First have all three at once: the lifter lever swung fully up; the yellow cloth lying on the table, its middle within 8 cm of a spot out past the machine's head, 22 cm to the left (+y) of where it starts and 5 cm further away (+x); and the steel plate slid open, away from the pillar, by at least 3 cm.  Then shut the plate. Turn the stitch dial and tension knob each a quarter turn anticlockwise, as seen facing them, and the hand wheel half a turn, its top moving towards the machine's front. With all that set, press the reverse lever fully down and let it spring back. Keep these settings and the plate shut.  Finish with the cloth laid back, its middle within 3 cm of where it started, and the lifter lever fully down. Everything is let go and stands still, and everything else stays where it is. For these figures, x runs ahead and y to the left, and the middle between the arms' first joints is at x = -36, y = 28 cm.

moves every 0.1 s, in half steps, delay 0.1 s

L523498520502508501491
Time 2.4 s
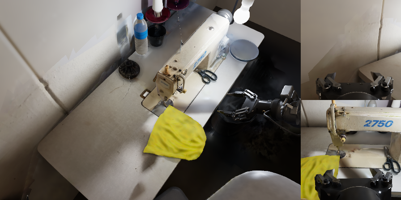C559 R568679351431556546554498584088e644651231 L391683267469528591594496533088e462672122

L545498541503516499491
L559496550504518499494
L543494536504512499500e466482499
L543496536503514499491e460478501
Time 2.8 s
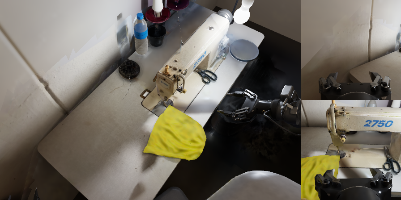C559 R568679351431556546554498584088e644651231 L400682275478526594597495524080e456672123

L551500543500518500491
L557498549503518499494
L539496535504512499500
L541496535504512501491
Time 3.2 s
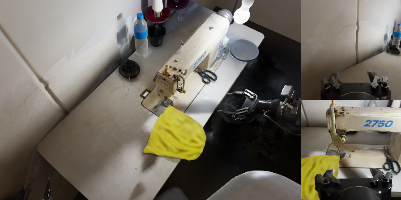C559 R568679351431556546554498584088e644651231 L408682282487525596599495514071e449670125

L551498543502516501491
L557496549503520499494
L537496534503512499500
L537498534504512499491
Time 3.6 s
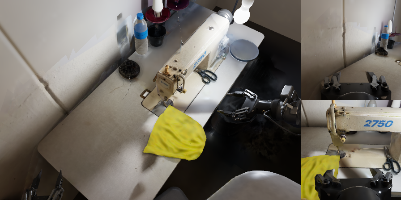C559 R568679351431556546554498584088e644651231 L418681290498523597600494504063e441670129

L549498542504516499491
L555498549502518501494
L537498534502512501500
L537496534503512499490
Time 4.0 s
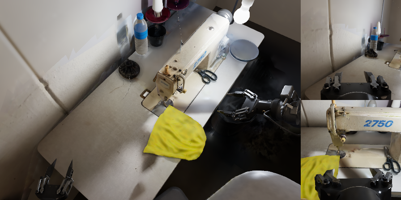C559 R568679351431556546554498584088e644651231 L427680298508521598600494493055e432671135

L547498542503516499491
L555496549504518499494
L537500534502512501500
L537498534502512501491
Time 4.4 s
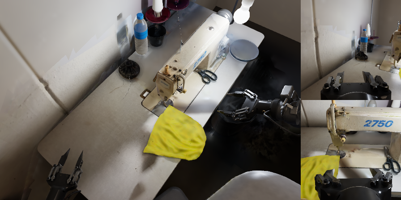C559 R568679351431556546554498584088e644651231 L436680306518519597598494483046e426674143

L549496542504516499491
L557496549504520499494
L537500534503512499500
L534498535503512499491
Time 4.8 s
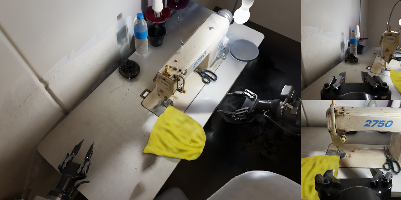C559 R568679351431556546554498584088e644651231 L445679314528516595596495472038e422680153

L549498542502516501491
L555494551504518501494
L537496534503512499500
L535500533503512499491e486510548
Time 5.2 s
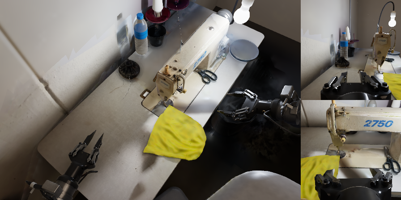C559 R568679351431556546554498584088e644651231 L455678322538514591593496462029e420686165

L547500542503516499491e485514562
L555496549503518499494
L537498534502512501500
L537498534502512501491
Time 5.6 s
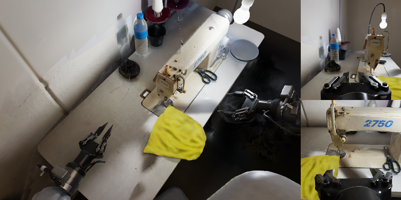C559 R568679351431556546554498584088e644651231 L464678330547512587588496453021e418690177

L549498542502516501491
L555496551504518499494
L534500535503512499500
L534502535502512501494
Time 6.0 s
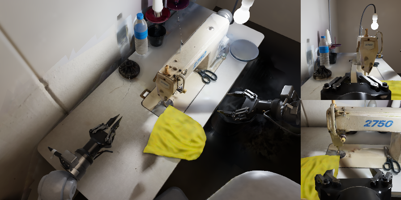C559 R568679351431556546554498584088e644651231 L473677338556510582583497444012e419692190

L546498543502514501494
L555494549503516499500
L537498534503512499500
L534502537502508501496
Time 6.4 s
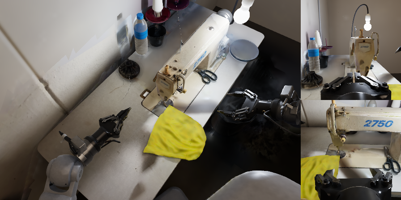C559 R568679351431556546554498584088e644651231 L482676346564509576577498436003e420694202

L541504548502506501500e509498560
L550498551502508501500
L534500537
L525500532
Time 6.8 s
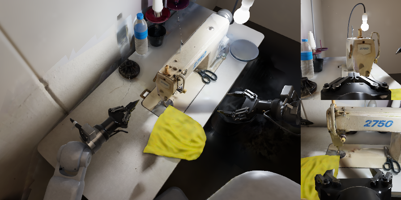C559 R568679351431556546554498584088e644651231 L490676355568508573573499432000e422693213

L523504531
L524504529
L519502524
L514502520
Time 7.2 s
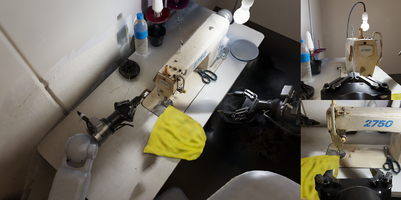C559 R568679351431556546554498584088e644651231 L495676361568508573573499432000e424694220

L511502517
L510504514
L509502511
L509502511e494490513
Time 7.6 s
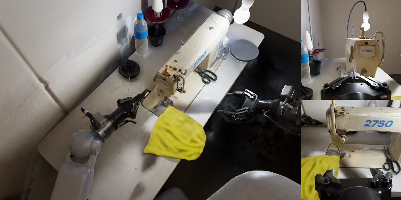C559 R568679351431556546554498584088e644651231 L497676364568508573573499432000e425693223

L508502513e493488514
L506502508
L502502505
hold
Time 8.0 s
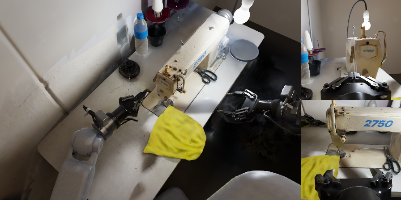C559 R568679351431556546554498584088e644651231 L498677365568509573573499432000e425692225

hold
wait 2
L516500522
L532504543
L537502547
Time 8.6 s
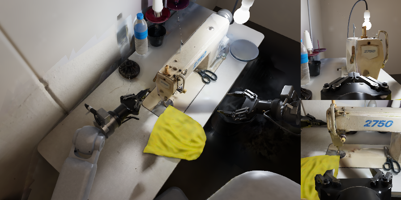C559 R568679351431556546554498584088e644651231 L502677369568508573573499432000e427692228

L530504542
L519498530
L516494522e493478525
L504488508e481476512
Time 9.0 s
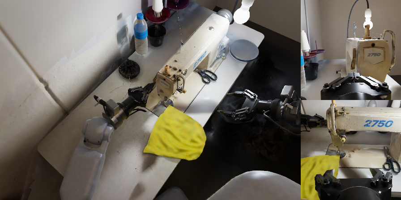C559 R568679351431556546554498584088e644651231 L507676376568508573573498432000e430690235

L496486494
L489480490
L489474488
L490462486
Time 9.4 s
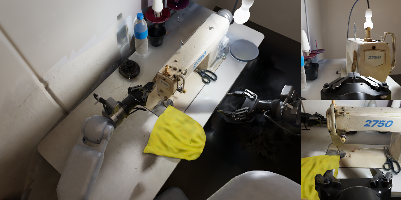C559 R568679351431556546554498584088e644651231 L505675375568510573573498432000e426687236

L488450485e472476497
L491440490e468470502
L496438492
L501456492
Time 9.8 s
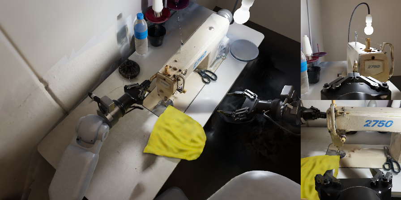C559 R568679351431556546554498584088e644651231 L503667373568509573573498432000e423684235

L497464497
L498474499
L498484499e489486502
L498484499e489488501
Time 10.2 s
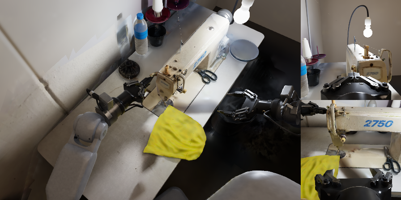C559 R568679351431556546554498584088e644651231 L503663372568510573573498432000e421682236

L501484498
L503486499
L503486499
L503486499
L503486499
L488498475503500499514
L472510452503500499505
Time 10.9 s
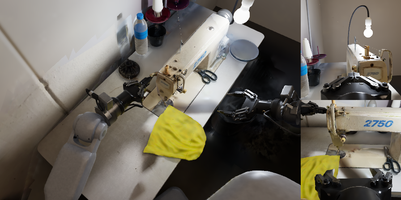C559 R568679351431556546554498584088e644651231 L502663371568509573573499432001e420682235

L466526444
L483556444487498506509
L504566440482496511513
L516556440482496511510
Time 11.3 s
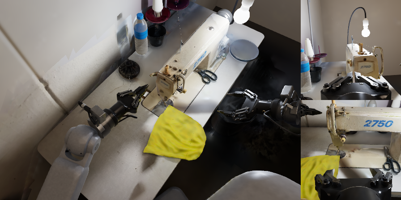C559 R568679351431556546554498584088e644651231 L498665361567511574574500433008e415683225

L525562441479496512521e476486471
L531562441478496516519e475478481
L533562442479496518512
L532556443480496516521
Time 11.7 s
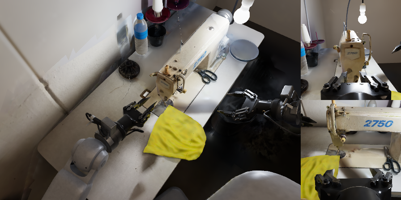C559 R568679351431556546554498584088e644651231 L503673350562525574577498436031e412681220

L531560441478496514519e486484497
L533558442478496514512e465450509
L529562440479496518521
L529560440481498519518
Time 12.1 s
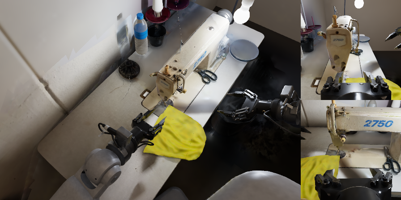C559 R568679351431556546554498584088e644651231 L510680339556539573580497440053e408675222

L529560440479498518512e474430538
L526568454479496518514e488440549
L529570465481498517512
L527570469482500515508
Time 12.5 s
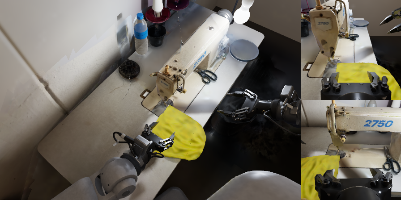C559 R568679351431556546554498584088e644651231 L517691329548555568582498443077e405663230

L515550482488500511500e503472533
L508546496491500508500e500466530
L502550505491500508500
L501552504491500508500
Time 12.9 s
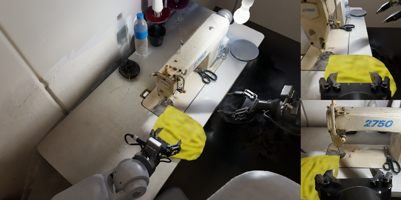C559 R568679351431556546554498584088e644651231 L521697327547560565582498443078e407659237

L499544504494498506500e504472525
L497540501494498506500e499458527
L493536502495500509500
L493534502494500506500
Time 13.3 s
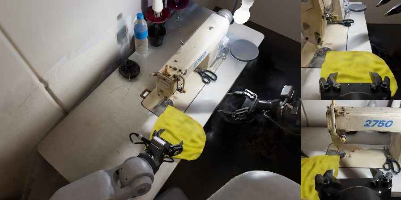C559 R568679351431556546554498584088e644651231 L523702327545563563582498443078e408654242

L495534502494498504500e504466520
L495534502494498504500e502452526
L491532501495500509500
L489526501496500507500
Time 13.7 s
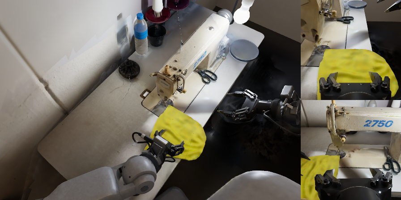C559 R568679351431556546554498584088e644651231 L524705328544565562582498443078e409648246

L489520501e499490504
L487518500e497492501
L489518501
L492518499
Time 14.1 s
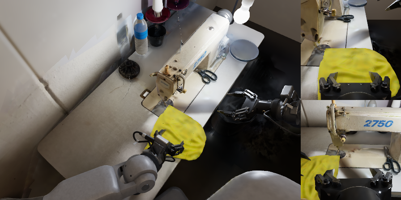C559 R568679351431556546554498584088e644651231 L524705328544565562582498443078e409647247

L490518499
L494514498
L496508499
L496504499
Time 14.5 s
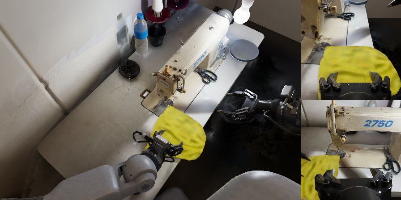C559 R568679351431556546554498584088e644651231 L523707328543566561582498443078e409647247

hold
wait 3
L500512500
L501524503
L501530503e503486510
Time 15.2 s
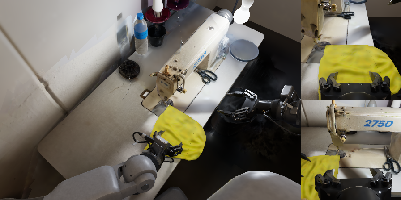C559 R568679351431556546554498584088e644651231 L523709328543567561582499443078e409647247

L502530501e504480512
L485516495
L470512488
L446512479
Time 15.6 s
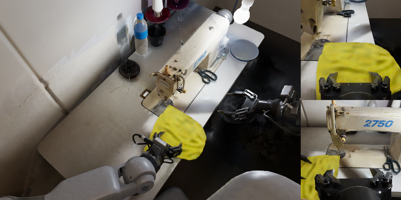C559 R568679351431556546554498584088e644651231 L521712328544566561582498443079e407644246

L431512472e458464445
L450512479e472466465
L451512477
L438512470
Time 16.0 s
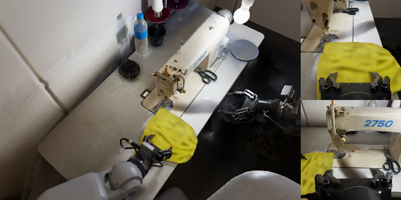C559 R568679351431556546554498584088e644651231 L512712324544565561582498443079e401639237

L448512478
L448512478
L438512470
L448512478
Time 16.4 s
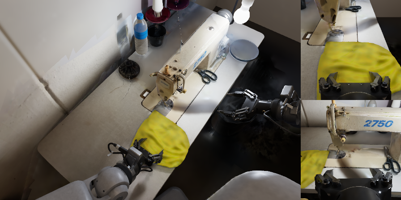C559 R568679351431556546554498584088e644651231 L502712320544565561582498443079e397636228

L450512479
L438512470
L448512478
L448514478
